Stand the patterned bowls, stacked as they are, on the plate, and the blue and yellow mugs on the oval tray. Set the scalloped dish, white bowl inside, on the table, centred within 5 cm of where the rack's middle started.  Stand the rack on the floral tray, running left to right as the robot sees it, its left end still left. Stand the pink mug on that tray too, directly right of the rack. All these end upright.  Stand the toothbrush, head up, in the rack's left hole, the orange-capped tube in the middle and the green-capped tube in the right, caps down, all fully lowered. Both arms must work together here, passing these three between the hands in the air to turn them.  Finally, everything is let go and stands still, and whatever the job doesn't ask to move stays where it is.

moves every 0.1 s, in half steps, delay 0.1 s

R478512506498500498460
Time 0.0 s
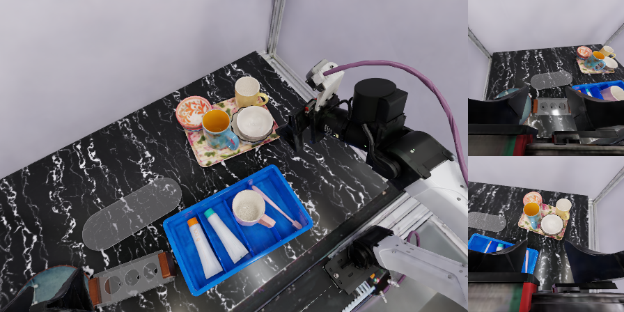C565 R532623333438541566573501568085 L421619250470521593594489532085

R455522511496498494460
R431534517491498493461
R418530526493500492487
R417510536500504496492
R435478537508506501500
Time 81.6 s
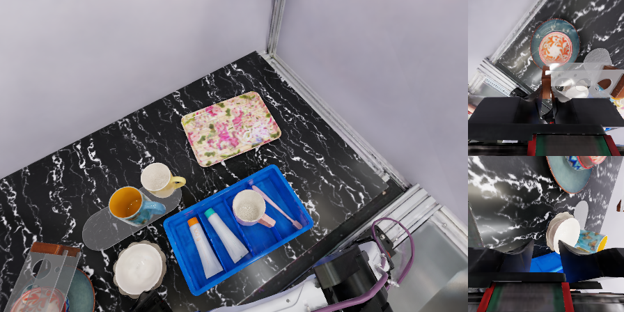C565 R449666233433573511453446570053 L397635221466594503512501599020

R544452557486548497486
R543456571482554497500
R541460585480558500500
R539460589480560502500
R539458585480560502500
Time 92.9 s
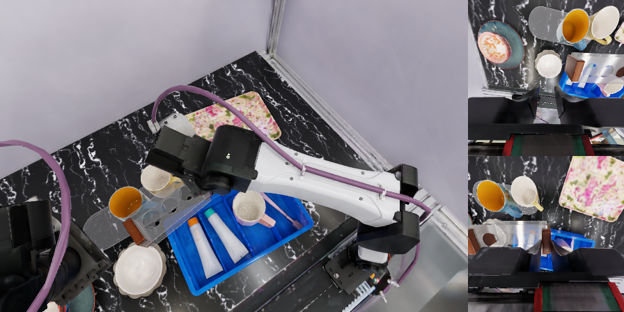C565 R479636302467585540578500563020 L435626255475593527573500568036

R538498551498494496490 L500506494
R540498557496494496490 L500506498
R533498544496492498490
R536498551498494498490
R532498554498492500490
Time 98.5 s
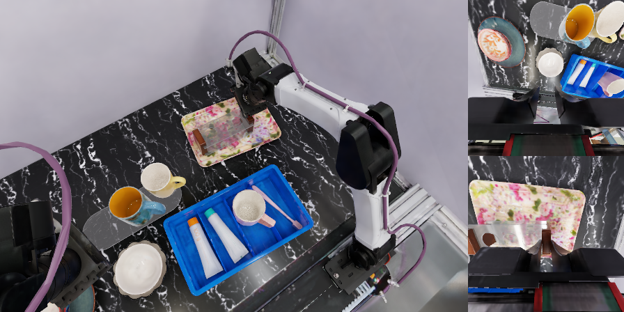C565 R510669367477587544588499547020 L435627254476594525573501568036

R502504498
R500502502
R500502504
R500502504
R500502504
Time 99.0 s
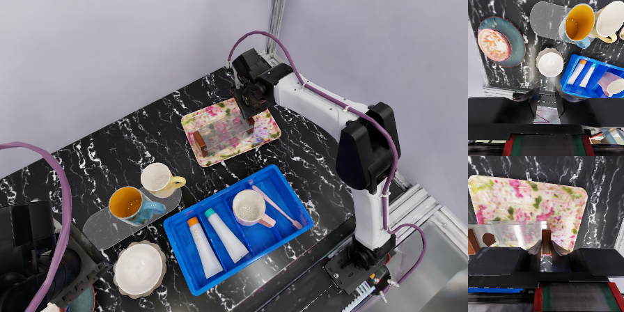C565 R510669366478587543588499548020 L435627254476594525573501568036

R498502506
R498502506
R498502506
R498502506502500502515
R498502506502500502515
R498502506502500502514
R498502506
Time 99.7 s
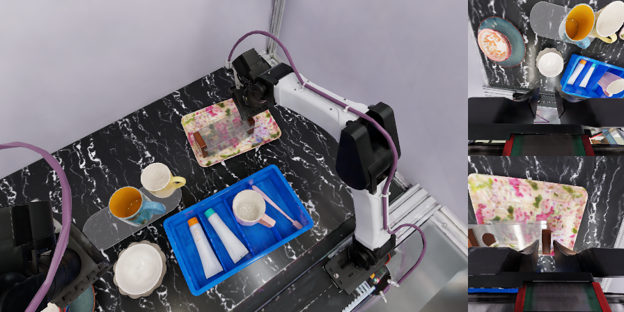C565 R510669366478588543587499548033 L435627254476594525573501568036

R498502506
R498502506
R498502506
R498480504
R500456502
R500432476500494500500
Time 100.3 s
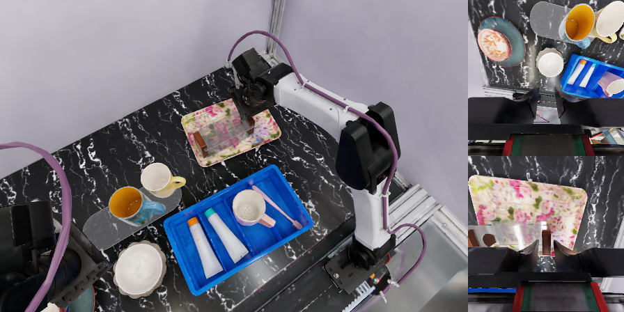C565 R510669366477587543587499548033 L435627254476594525573501568036

R502414450500486502500
R506430415500478500500
R506432393502470504500
R505442383502468506500
R500452390505466508500
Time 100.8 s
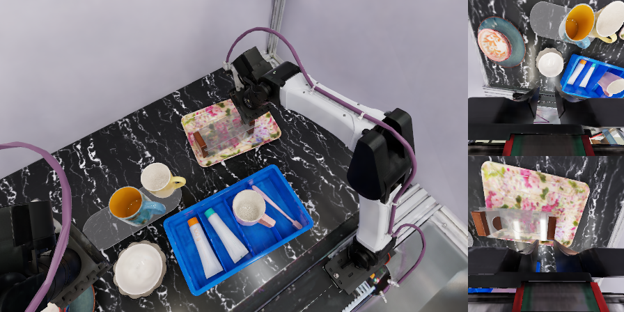C565 R511661356475588541583498556033 L435627254476594525573501568036

R494460400505468510500
R495468402505466510500
R493468402505466512500
R495466402507466512500
R495464402507468512500
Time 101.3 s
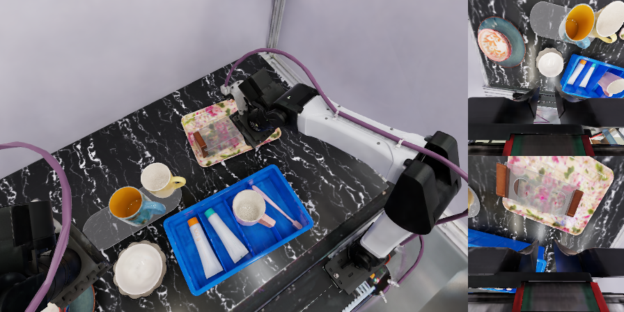C565 R512658337466587535571499571033 L435627254476594525573501568036

R493470430505476510500
R495472430505476510500
R498478424503476508500
R503484404503472508500
R500478424503476508500
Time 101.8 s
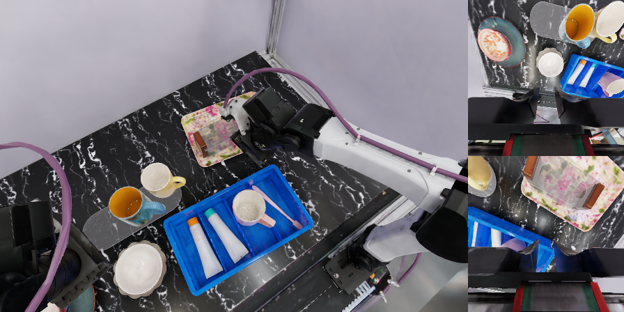C565 R511655323459585532559499581033 L435627254475594525573501568036

R499476430503478508500
R501480438501480508500
R505490431500480504500
R505490433500480504500
R506486445500484504500
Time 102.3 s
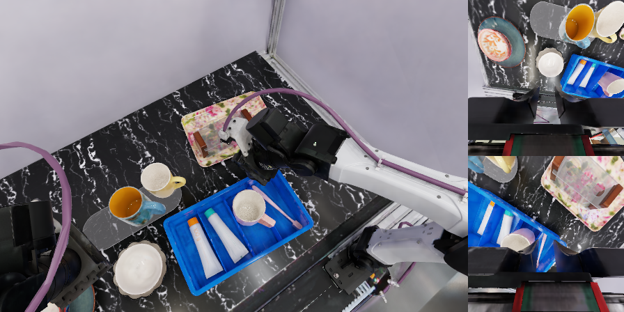C565 R511652311452583527548498588033 L435627254475594525573501568036

R507490453498486504500
R509496459498490502500
R511498461496490502500
R509498463496490500500
R509496465498492502500
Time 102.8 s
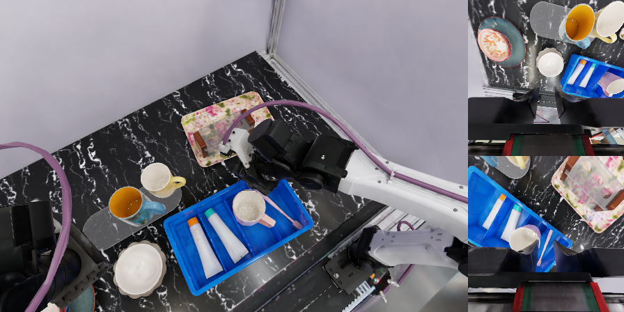C565 R510651305449582525542498591033 L435627254475594525573501568036

R509496465498492500500
R511496465496492500500
R512496475496494500500
R513498481
R513500481
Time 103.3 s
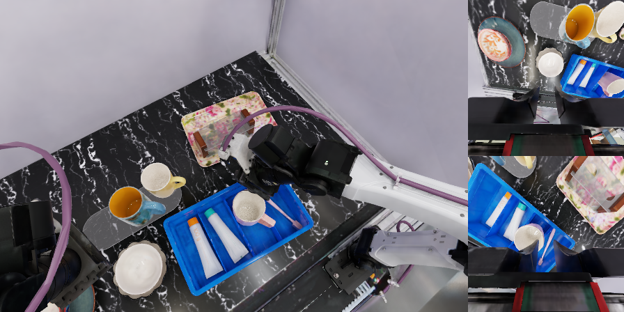C565 R510650302448582524539498592033 L435627254475594525573501568037

R513500483
R513500483
R511500483
R507500487
R504502494
R502504498
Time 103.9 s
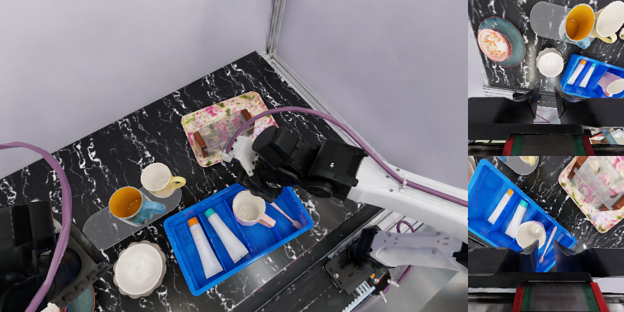C565 R511650300447582522538499593033 L435627254475594525573501568037

hold
hold
hold
hold
R496518502 L499506516504508500520
R494534500 L500514530510514497520
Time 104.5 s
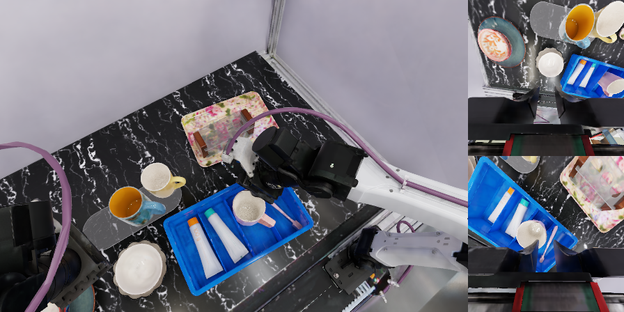C565 R512650299448583521537500593033 L435627254475594525573501568039

R490550503 L500526558518526497514
R482552505 L502534580524538494500
R477546510505500508500 L501532594532546494500
R473544514505500508500 L500528602538550495500
R473532514505500508500 L498526602540550497500
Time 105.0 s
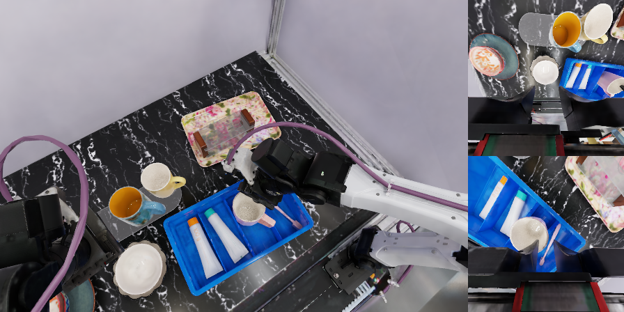C565 R513660298450584520537500593033 L435633262481592536582495557056

R473524514505500508500 L500522604540552499500
R477510512505500508500 L500514602542552503500
R481504511505500508500 L498512600544554505500
R483500509502500506500 L497512592545552509500
R486502507 L497506589545552511500
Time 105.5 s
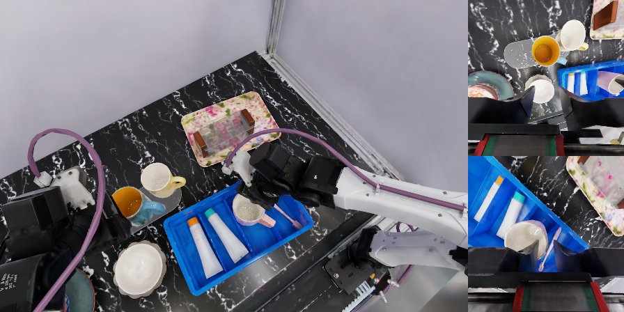C565 R512664299448583521537500593033 L435640277493583555594487532056

R488502507 L498500586547552512500
R488502507 L500494582547552514500
R490502507502502502466 L500492576547552516500
R492502505502502502466 L499490572547550516500
R496500502500502500479 L501488568550550518500
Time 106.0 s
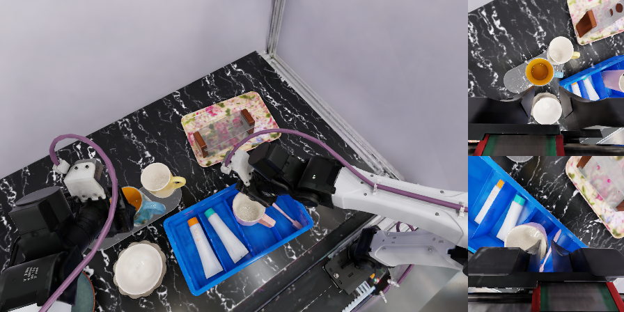C565 R510664299447582521537500593015 L435644287504571571599490505056

R502502500502498498493 L501486564550548520500
R502502500502498498493 L502482558550548522500
R502502500502498498493 L504476554550546524500
R500480500 L503474546546540523500
R500460500 L503474538540536519500
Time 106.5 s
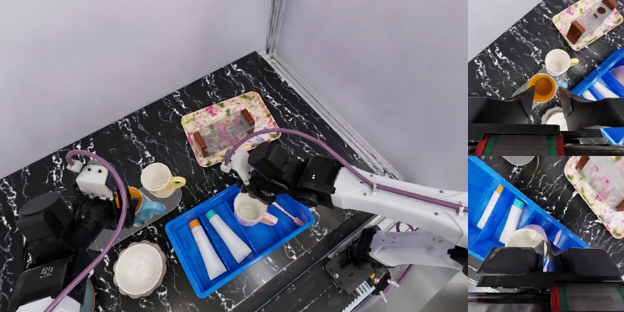C565 R510664300447582522538500592008 L435647295515556582598502481056

R500430500 L502474530531526514500
R498406500 L502476522523520508500
R496408502 L503480514516514505500
R492408505503502508493 L503484510512512501500
R494418502501504508493 L503488508510510501500
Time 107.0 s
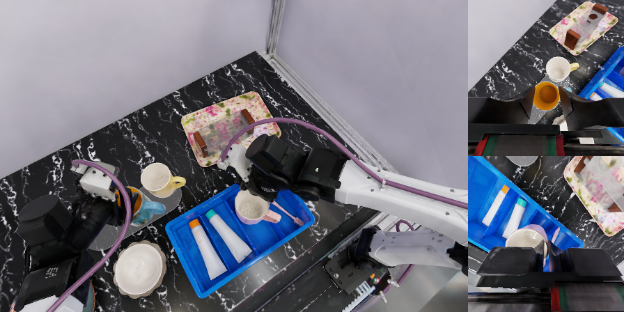C565 R510657299449584520535499594008 L435645299519547586596511473056

R496418500501504508493 L502490506508510501500
R490418505501504510493 L500494506506508500500
R490432505501504510493 L500498504504506500500
R492438503501506510493 L502500502
R492444503501506510493
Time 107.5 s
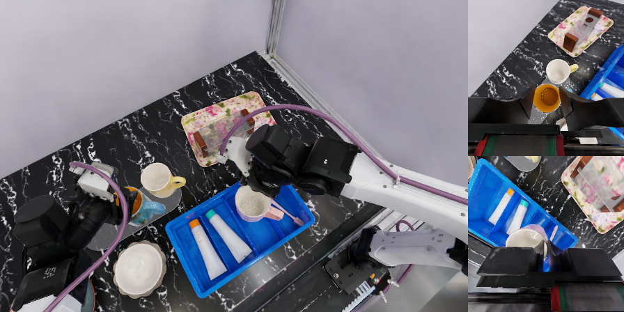C565 R510649299450584520535499594008 L435644300523544587594512469056

R490444503501506510493
R488440505503504512493
R486438507503506512493
R488440505503506512493
R488444505503506512493
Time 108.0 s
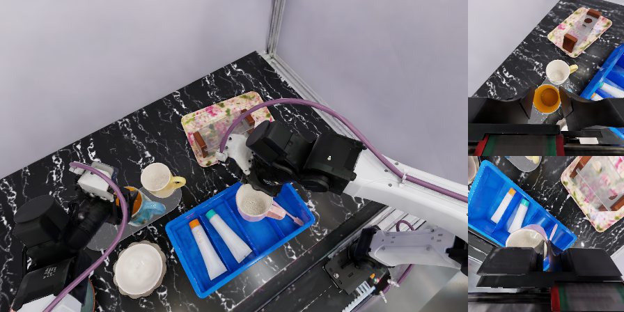C565 R511646299451585519535499594008 L435643300524544587594512469056

R488452505503504512493
R488456505501504512493
R488458505503504512493
R486456505503506512493
R486456505503506514493
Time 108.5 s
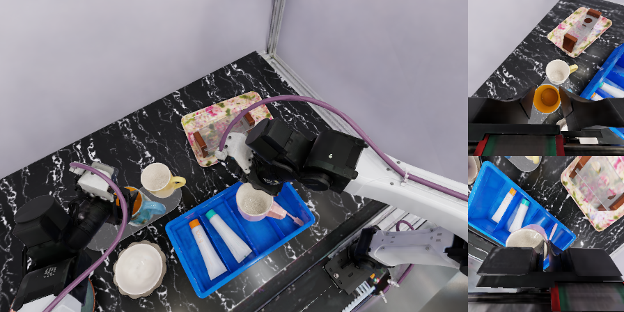C565 R511645299452585519535499594008 L435643300524544587594512469056

R486460505503504512493
R492474503501504510493
R496484500500504506493
R500490498
R500492500
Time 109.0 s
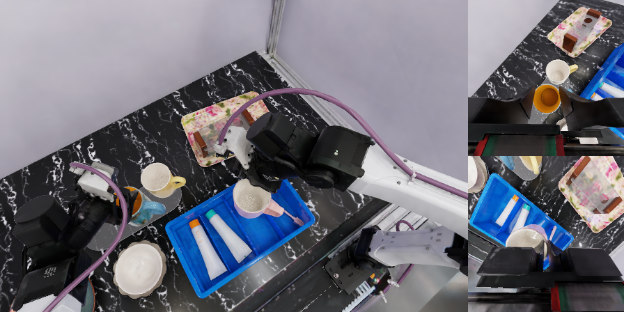C565 R509640300449583521536499593008 L435643300524544587594512469056

R500492500
R500492500
R500494500
hold
hold
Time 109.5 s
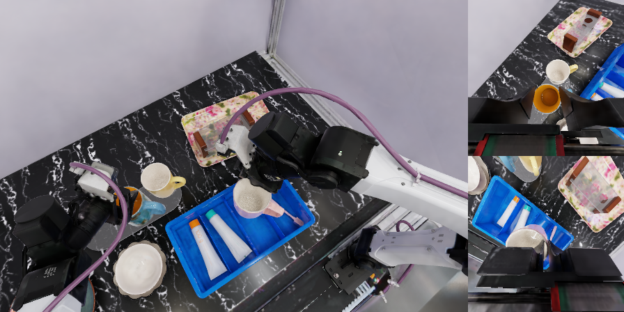C565 R509639300448582522537499593008 L435644300523544587594512469056

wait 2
R500474504500504500493
R503446508500510500493
R511430545500518500493
R522434581498526496493
R534480600493526488493
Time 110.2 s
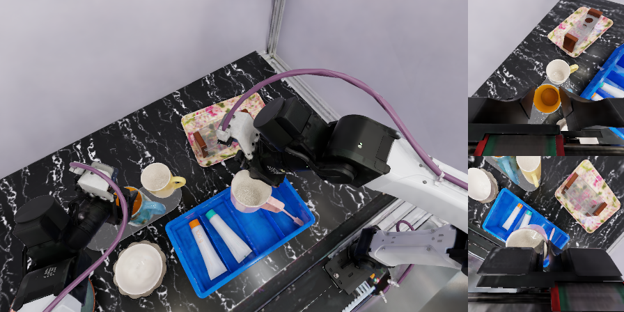C565 R508627302443578526540499592008 L435644300523544587594512469056

R540516603491524485493
R539538587491516483493
R526536556491506487493
R518524559493504492493
R515516565496504496493
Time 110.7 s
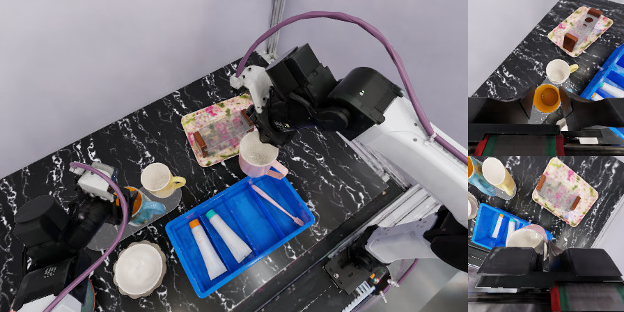C565 R515625321452581534556498583008 L435644300523544587594512469056

R516514581496506496493
R515518569496504494493
R515524569496504494493
R517524567494504494493
R520522579494506496493
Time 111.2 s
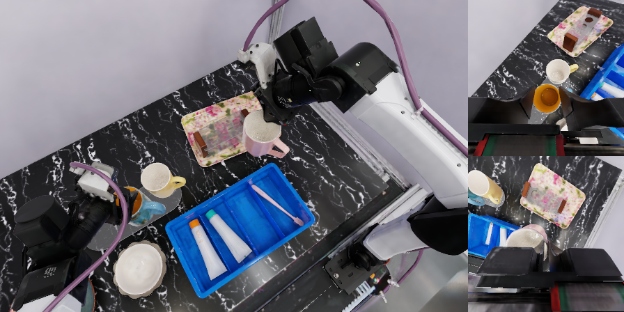C565 R518624335455581538562497579008 L435644300523544587594512469056

R515520563494504496493
R519524567494506494493
R519524567492506495493
R520522579494508496493
R517524563494506496493
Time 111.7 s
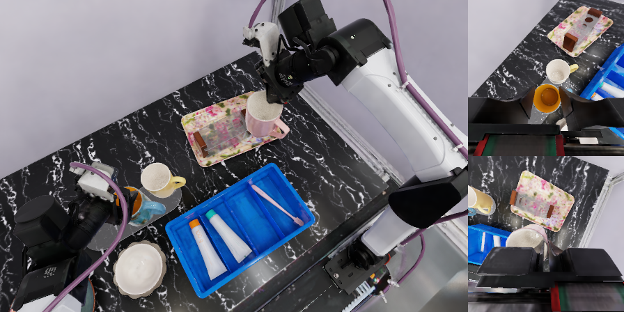C565 R521623349458581541567497574008 L435644300523544587594512469056

R525530564492506495493
R523526564492506495493
R524522580492508497493
R519528561492506497493
R526546558490510495493
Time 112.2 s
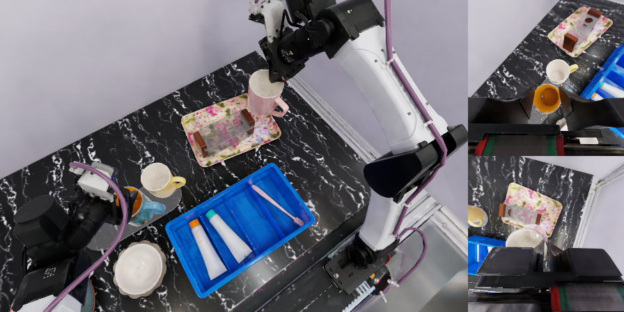C565 R524623365460580546573497569008 L435643300523544587594512469056

R526558554488510495493
R527558568490514495493
R518580559492516497493
R519604541492518495493
R518620521490520495493
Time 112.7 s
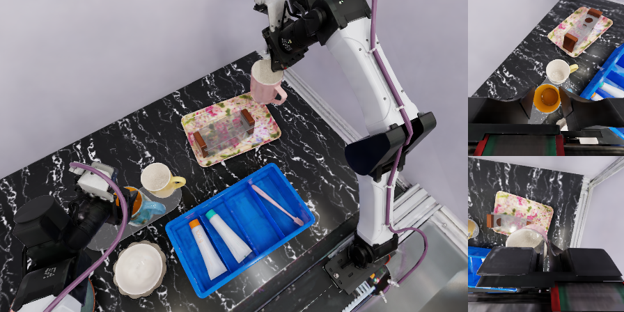C565 R527631376465581546578498563008 L435643300523544587594512469056

R511574515498516498493
R504542522510516505493
R502530524519516507493
R503546518515516507493
R503542512510512503493
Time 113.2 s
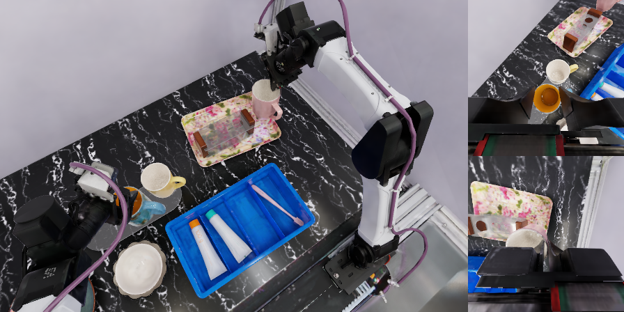C565 R530650377472585544583499555008 L435643300523544587594512469056

R499540514510510503493
R499534512510508503493
R499534508508506503493
R500528504506504502493
R498512502506504502493
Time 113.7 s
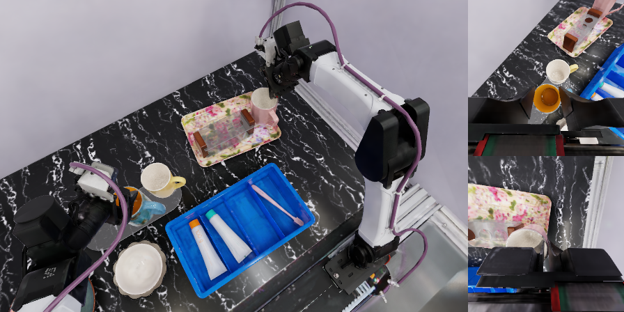C565 R530660378473585546586499551008 L435643300523544587594512469056

R498510502506502502493
R500512498
R502518496
R504522494
R502520494
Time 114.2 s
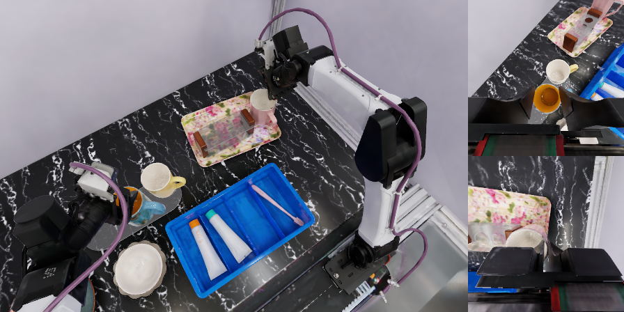C565 R529662379473584548586499551008 L435643300523544587594512469056

R502520496
R502514496
R502508496
R504508494
R503508492
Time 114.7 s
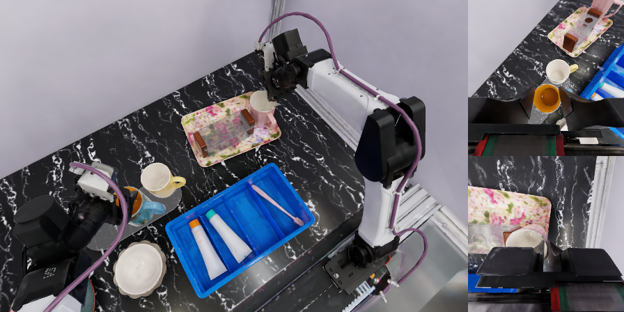C565 R529664380473583548586499551008 L435643300523544587594512469056

R503508492
R503508492
R503506492
R503508492
R504508494
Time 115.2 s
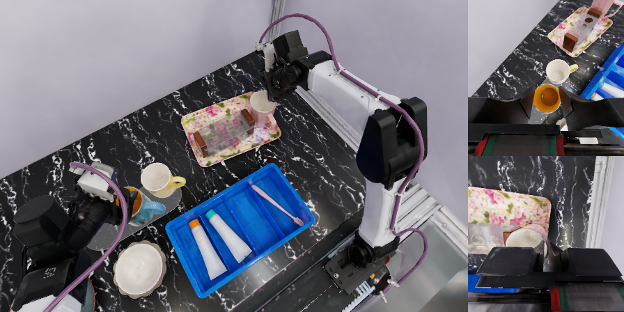C565 R529664379473582549586499550008 L435643300523544587594512469056

R504508494
R502508494
R502506496
R502506496
R502506496
R502506496
R504506496
R502506496
R504506496
R504506496
R502506496
R502506496
R502506496
R502506496
R502506496
R502506496
R502506496498500498525 L500498502506504504500
R502506496498500498525 L502498504511510509500
R502478494498500500522 L505496508521518516500
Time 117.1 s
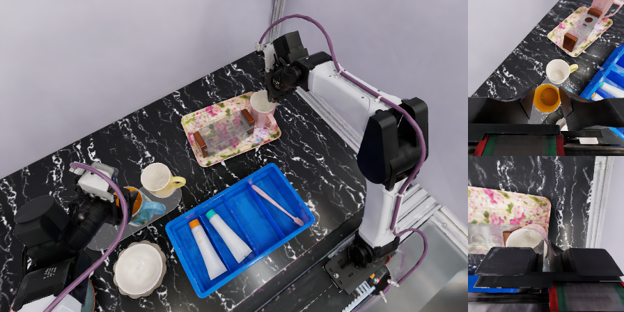C565 R529665379473583549586498550020 L435644299523544587594512469056

R502448500 L505484516534526522500
R497422488502500502500 L507476517540528525500
R488400479 L503468520542528527500
R483402465504500502500 L499466518540526525500
R476416446502500500500 L497464514538524523500
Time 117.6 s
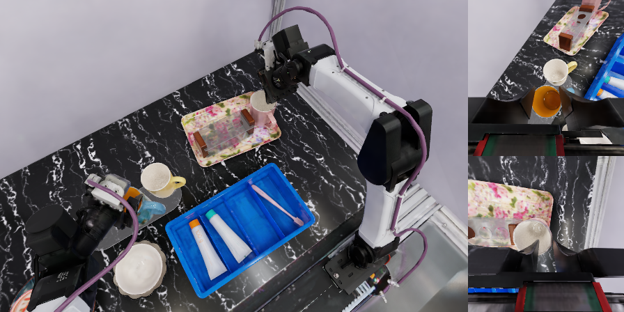C565 R529659374474585545586499551032 L438647300530537588588525459056

R473432436502500500500 L497468510536522523500
R472450424500500498500 L499474508534520522500
R481466439 L498478506529516518500
R483482435498504498508 L498476506529516518500
R483496435496506496508 L496478502530516520500
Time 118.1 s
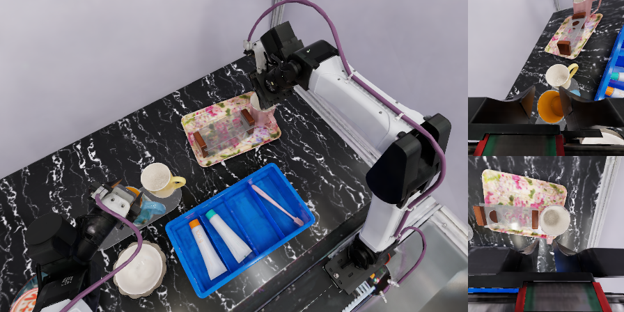C565 R522648361474586544584498555033 L439644301537526589579541455056

R480500425494504496506 L498480500530518522500
R481496439 L496484500525514518500
R481492437498504498500 L498482500527514518500
R481492437498506498500 L500482498528514520500
R478496427496506498500 L500486494530516520500
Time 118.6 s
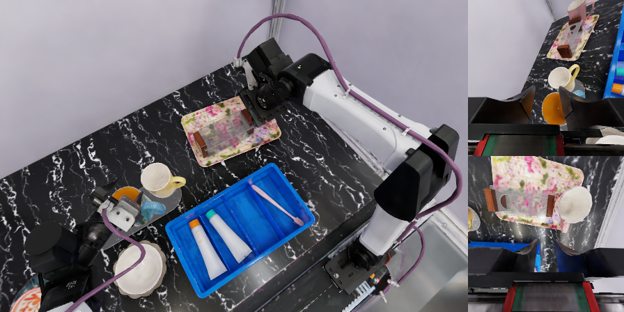C565 R517648347476589539583498556039 L440642300542518589571554455056

R481498439 L498488496523514518500
R483498439498506498500 L498486494525514518500
R483498437498506498500 L500488494526514520500
R478498425496504496500 L503492490528514520500
R481498437496504496500 L499494492523512518500
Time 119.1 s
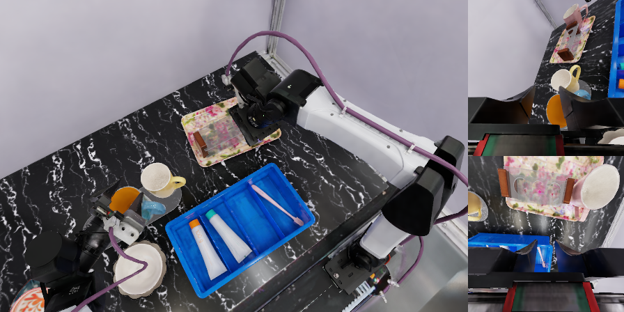C565 R512648332478591536582498557039 L442640299548511587561567457056

R481498439496506496500 L499492492523512518500
R483500439496508496500 L499492490524512520500
R478500427498506496500 L501496486526512520500
R481498439498506498500 L501500488521510516500
R483496439498506498500 L501498488521510518500
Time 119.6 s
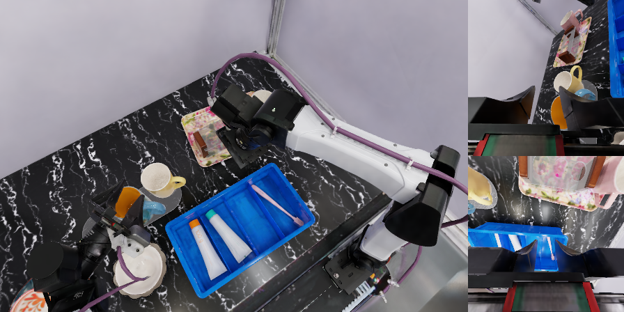C565 R506648317480593531581498559039 L444638296554506584550578463056

R485498439498508496500 L501498486524510520500
R481498431496508496500 L503500482524512520500
R482498441498506498500 L499502484521510516500
R478498442498506498500 L501500486521510518500
R476500444498508498500 L503500484524510520500
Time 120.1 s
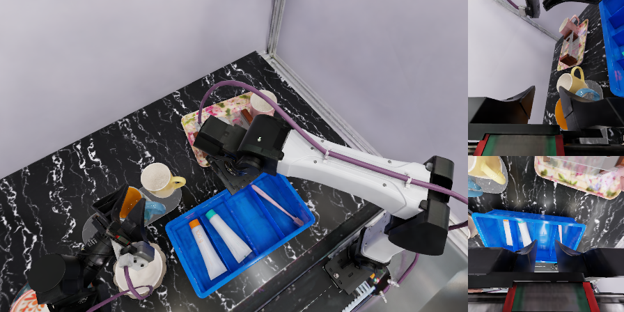C565 R502649302482595527579497561039 L446637293559501581539587471056

R469504434498506498500 L504506480524510520500
R470504446498506498500 L501510484517508517500
R470522452496506496500 L501508482519508517500
R471536458496508494500 L501508482519508519500
R471544456496506494500 L502512480519508517500
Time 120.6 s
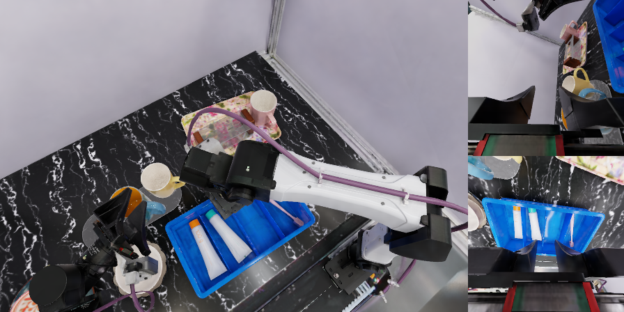C565 R497649289483596524579498561039 L449635290564496577528594481056

R471544458498506494500 L501514482517508517500
R478534478498506496500 L497514490511504511500
R483534487500506498500 L497514488511504511500
R483534493500506498500 L497514486511504511500
R483536489 L497516484511504511500
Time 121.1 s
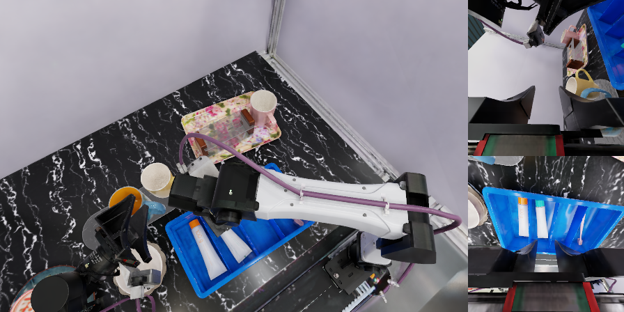C565 R494653281486597522579498561039 L451634286568494573519598490056

R483538489 L497516486511504511500
R485540491 L495516488511502509500
R486538495500504498500 L493516492507502508500
R488532501 L493518490507502508500
R488528505 L495516490509502509500
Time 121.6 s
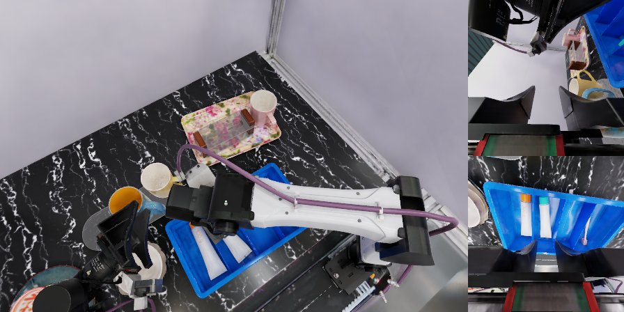C565 R493656277486597521579498561039 L453633283572493570512599498056

R490526507 L495518488509502509500
R492526507 L493520492504500506500
R492526507 L490520499
R492524507 L486522503
R494522506 L484522505
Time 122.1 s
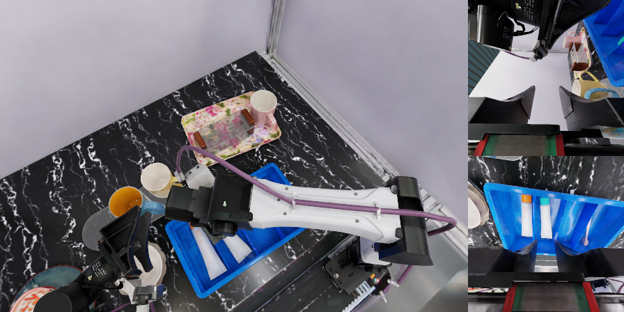C565 R493657277486597521579498561039 L454632281574493567507600504056

R496512506 L484522505494496498500
R498504506 L484522505494496498500
R498498506 L486520505494496496500
R500498506 L492516505494498496500
R500498504 L496512502
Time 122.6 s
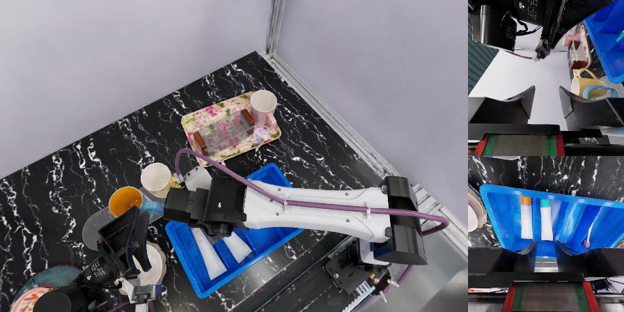C565 R492659278487597521580498560039 L453634281573493568506600503056

hold
hold
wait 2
R502522502
R502548504498502498500
R502568504
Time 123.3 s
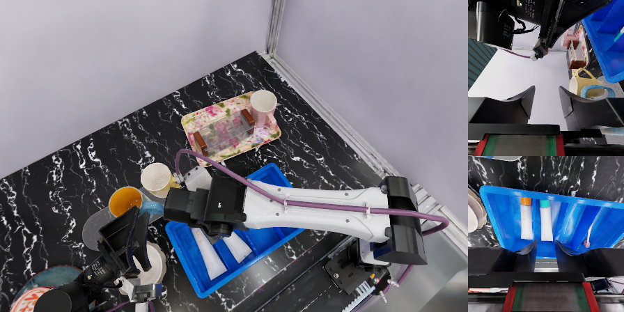C565 R492661278487597521580497560039 L453635281573493568507600502056

R498572502
R490570503
R488566503
R486556503498500506500
R486548503498500506500
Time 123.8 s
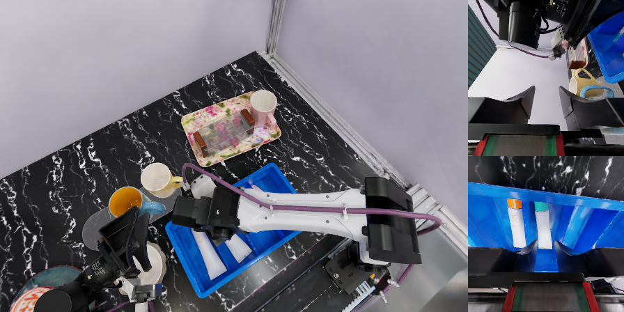C565 R494674278490597521580495560039 L453635281573494568507600502056

R486538503498500506500
R490534501
R494532500
R496532500
R496532500
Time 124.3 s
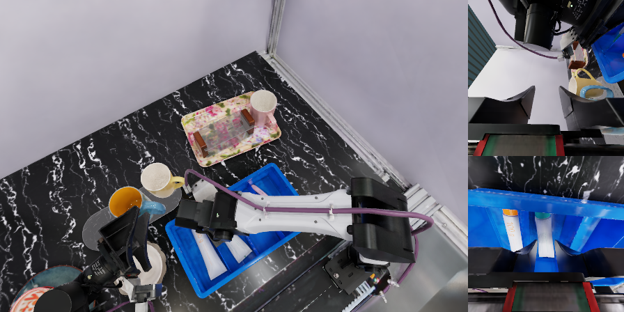C565 R493681278488597521580496560039 L453635281573494568508600501056

R496534500
R496524500
R498516498
R498508498
R500504498
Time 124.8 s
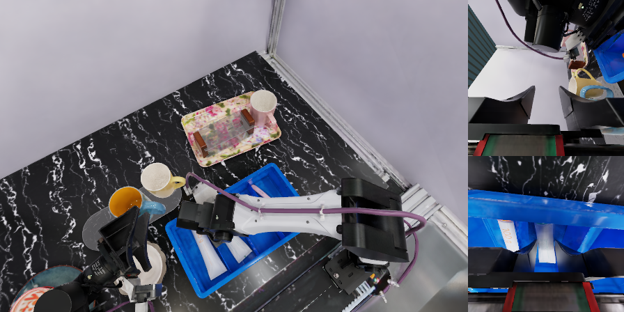C565 R492685279488597521580497560039 L453635281573494568508600501056

R502504498
R504504498
R504504498498500500460
R502502498498500500460
R502502498498500500468
